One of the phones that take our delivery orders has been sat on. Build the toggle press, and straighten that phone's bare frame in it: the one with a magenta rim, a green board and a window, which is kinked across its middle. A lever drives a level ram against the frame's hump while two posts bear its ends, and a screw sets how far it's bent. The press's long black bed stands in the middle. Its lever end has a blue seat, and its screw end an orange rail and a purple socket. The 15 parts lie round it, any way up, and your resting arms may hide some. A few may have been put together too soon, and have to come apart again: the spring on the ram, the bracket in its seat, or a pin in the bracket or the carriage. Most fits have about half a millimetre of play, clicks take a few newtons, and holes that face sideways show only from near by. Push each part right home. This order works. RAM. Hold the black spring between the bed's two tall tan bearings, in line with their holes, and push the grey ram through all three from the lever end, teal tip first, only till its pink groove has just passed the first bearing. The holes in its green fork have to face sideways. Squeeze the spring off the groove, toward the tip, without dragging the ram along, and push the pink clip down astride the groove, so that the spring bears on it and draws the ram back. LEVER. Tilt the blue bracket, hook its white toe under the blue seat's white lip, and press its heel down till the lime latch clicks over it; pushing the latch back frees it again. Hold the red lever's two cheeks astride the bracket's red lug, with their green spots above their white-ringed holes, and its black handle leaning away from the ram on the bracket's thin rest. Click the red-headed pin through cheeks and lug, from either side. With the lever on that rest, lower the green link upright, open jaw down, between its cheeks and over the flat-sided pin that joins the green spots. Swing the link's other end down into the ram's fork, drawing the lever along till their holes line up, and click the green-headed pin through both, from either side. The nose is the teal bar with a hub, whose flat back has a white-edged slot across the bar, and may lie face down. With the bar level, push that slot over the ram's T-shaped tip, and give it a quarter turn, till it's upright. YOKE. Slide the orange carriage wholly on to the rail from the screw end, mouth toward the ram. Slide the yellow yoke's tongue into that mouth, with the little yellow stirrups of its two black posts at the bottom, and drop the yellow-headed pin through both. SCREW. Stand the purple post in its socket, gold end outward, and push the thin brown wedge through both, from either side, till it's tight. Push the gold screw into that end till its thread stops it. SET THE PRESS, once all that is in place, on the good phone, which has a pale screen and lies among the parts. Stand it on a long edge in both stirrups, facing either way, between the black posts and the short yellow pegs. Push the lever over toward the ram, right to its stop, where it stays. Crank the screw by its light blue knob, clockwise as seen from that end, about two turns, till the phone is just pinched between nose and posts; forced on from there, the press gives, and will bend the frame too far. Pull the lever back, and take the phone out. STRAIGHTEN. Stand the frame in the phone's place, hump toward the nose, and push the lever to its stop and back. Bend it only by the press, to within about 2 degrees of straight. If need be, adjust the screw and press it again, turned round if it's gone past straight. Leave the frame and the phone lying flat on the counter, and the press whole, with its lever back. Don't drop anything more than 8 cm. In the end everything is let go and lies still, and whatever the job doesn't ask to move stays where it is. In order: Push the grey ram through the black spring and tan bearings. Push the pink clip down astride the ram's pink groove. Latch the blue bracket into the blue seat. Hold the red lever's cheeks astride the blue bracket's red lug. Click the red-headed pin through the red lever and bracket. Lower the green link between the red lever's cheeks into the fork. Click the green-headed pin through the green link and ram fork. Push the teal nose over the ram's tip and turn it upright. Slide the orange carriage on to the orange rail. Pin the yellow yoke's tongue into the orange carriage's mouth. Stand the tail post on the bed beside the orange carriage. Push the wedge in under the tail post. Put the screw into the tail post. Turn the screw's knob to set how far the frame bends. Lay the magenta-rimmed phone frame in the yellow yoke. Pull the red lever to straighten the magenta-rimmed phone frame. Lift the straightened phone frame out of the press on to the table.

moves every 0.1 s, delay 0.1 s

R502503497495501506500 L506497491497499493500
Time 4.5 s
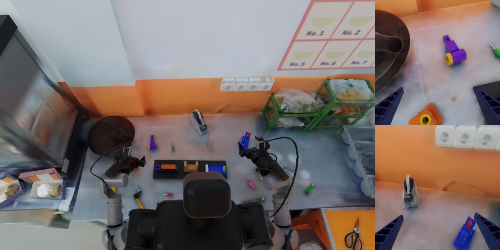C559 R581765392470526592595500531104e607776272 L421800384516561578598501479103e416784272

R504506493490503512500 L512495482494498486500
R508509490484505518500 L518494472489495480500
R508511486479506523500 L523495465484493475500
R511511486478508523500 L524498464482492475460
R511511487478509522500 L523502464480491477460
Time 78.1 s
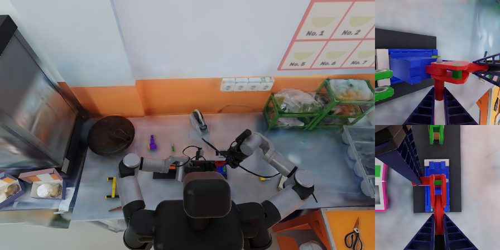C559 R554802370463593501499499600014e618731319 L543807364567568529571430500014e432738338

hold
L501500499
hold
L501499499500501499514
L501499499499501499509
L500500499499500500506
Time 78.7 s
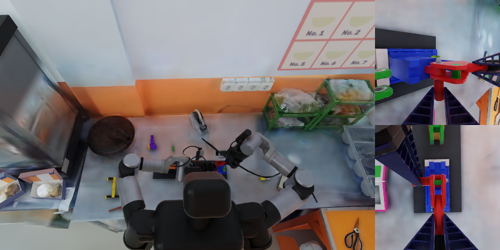C559 R554802370462593500499499600014e618731319 L543807363568568529571429500019e432738338

hold
hold
hold
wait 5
R500500500500501500514
R500500500500501500509
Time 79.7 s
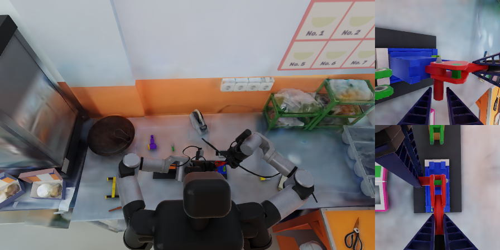C559 R554802370463593500499499600015e618731319 L543807363568568529571429500023e432738338

R500500500500500500506
hold
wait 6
L495495498
L490490496
L487487496
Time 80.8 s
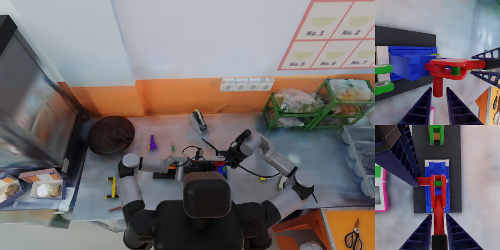C559 R554802370462593501500499600023e618731319 L542806362568568528571429500023e431737338

L486486495
R503493500 L488489497
R505486500 L492492498
R509476502 L496496499
R512470502500501500500 L498498501
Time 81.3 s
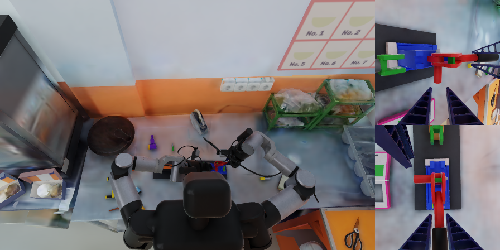C559 R555798370463593500500500600023e619729318 L537800361568568528571429500023e425732337

R519473510502508502500 L498500501
R524479516502514503500
R529485518501518503500
R529486519502519504500 L499500502
R535489519502523505500
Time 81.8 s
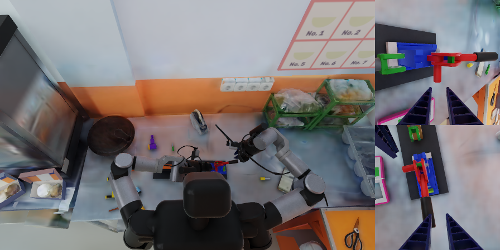C559 R565787375460591509517498598023e623722313 L536800360568568528571429500023e425732337

R540492520501526505500e510490478
R547498518500530505508e509489476
R550501516501532506508
R555507511500532505500
R557513506499533504500
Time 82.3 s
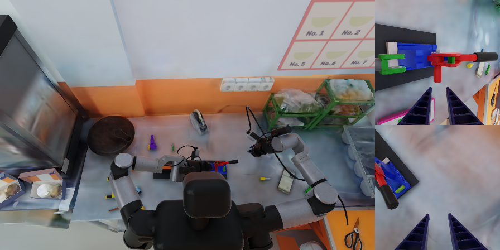C559 R587784384462587531563500578030e628714300 L536800361568568529571429500023e425732337

R559519499499533503500
R560523494498531503500
R560525488498530502500
R559525485499529502500
R557526479498527501500
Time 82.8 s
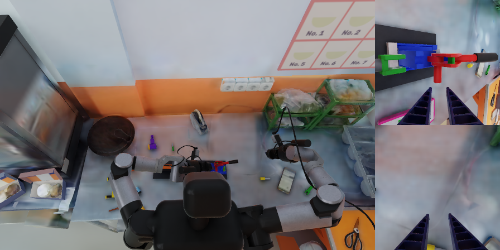C559 R620793383482585550597506524030e627702292 L536800361568568529571429500023e425732337

R557526477498526500500
R555524475499525500500
R554524473499524500500
R554524469498523499500
R552523468499523499500
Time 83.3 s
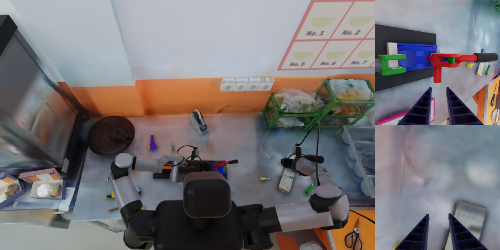C559 R649805371505585552597508478030e626699290 L536800361568568529571429500023e425732337

R550521465499522498500
R550520463499522498500
R549519461499521497500
R548518459499521497500
R540514464499517497500
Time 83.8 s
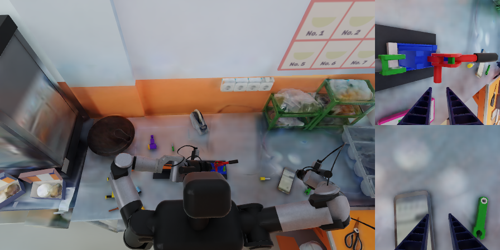C559 R672814354526585545582505443030e627702290 L536800361568568529571429500023e425732337

R533510469499514497500
R523507478499510498500
R517505485500507498500
R508503494500503499500
R502501498
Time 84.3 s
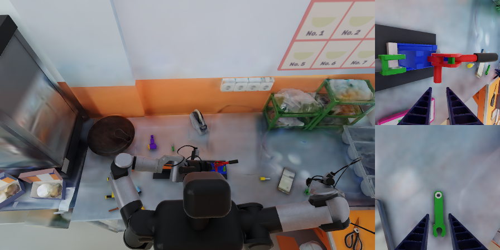C559 R687819339540584537567501425030e629705289 L536800361568568529571429500023e425732337

hold
hold
hold
R500503500
R500506501
R500508502
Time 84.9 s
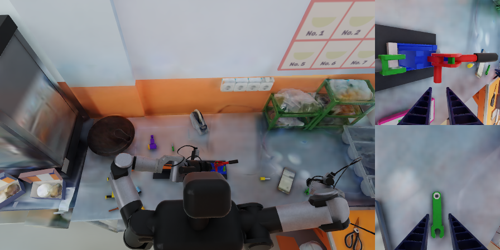C559 R688820339540584536567501425030e629706289 L536800361568568529571429500023e425732337

R500507503
R500506503
R501507502499501500500
R501507501
R501506503
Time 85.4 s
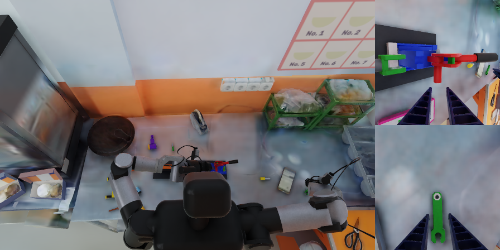C559 R688823340540585535566500425030e630710288 L536800361568568529571429500023e425732337

R502506502
R502506502
R502506503
R501506503
R501506504
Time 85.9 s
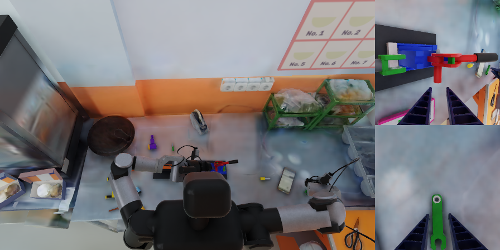C559 R689826341540585535566500425030e631715288 L536800361568568529571429500023e425732337

R502506504
R502506503
R502503502
R501503502
R501504503
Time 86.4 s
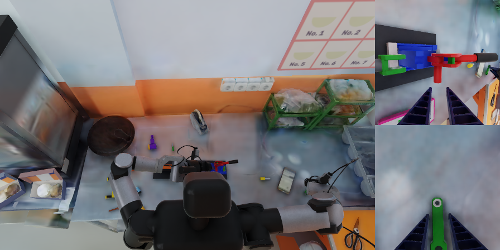C559 R690829342540585535566500425030e631718288 L536800361568568529571429500023e425732337

R500503502
hold
hold
hold
hold
R500500500500500500470
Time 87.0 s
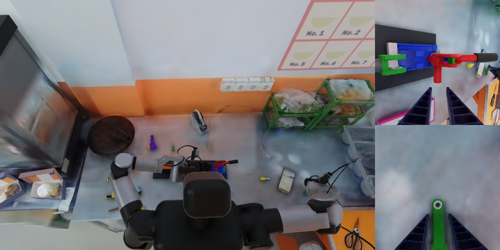C559 R691830343540585535566500425030e631719288 L536800361568568529571429500023e425732337

R500500500500500500470
R500500500500500500484
R500500500500500500485
R500500500500500500485
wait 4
R500494500 L493493503501499496500
R500487500 L485485506501497492500
R490478506501499502490 L475475507501495487507
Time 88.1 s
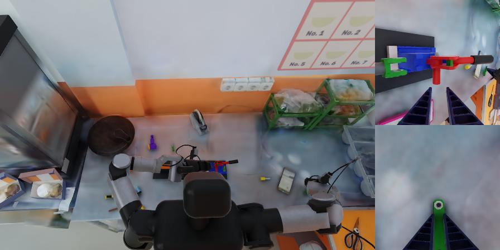C559 R690829343540585535566500425016e631719288 L535799362569566530569428500023e423732336

R479474512501498504490 L469466508502494483507
R462476523503496507490 L464464510503493481505
R449482529504495510490 L464464510503493481500
R443484531504494511490 L463463510503493481500
R444482531504494510490 L463462511503493480500
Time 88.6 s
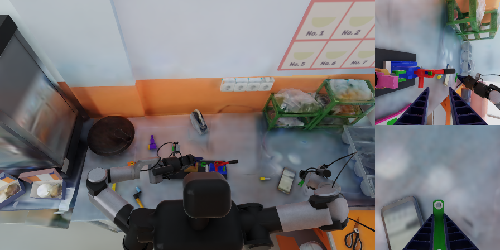C559 R674817353528587541569512428016e628705290 L517779369582539542541409503030e400734317

R443481530504495510490 L462462512503492480500
R442482529504494511490 L461463513503492480500
R442481528504494512490 L465468512502493483500
R443481527505495511490 L470475511502494487500
R442480527505494511490 L480481507502496490500
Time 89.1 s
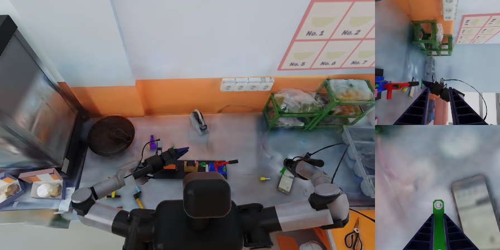C559 R645807369506587550571531437016e626698291 L499760376584508554508400501030e389739298

R441480525505494512490 L485487505501497493500
R441479525505494512490 L493494502500498496500
R440480522505494512490 L498499501
R439479522505494513490 Le500497502
R439480520505494513490 Le499496502
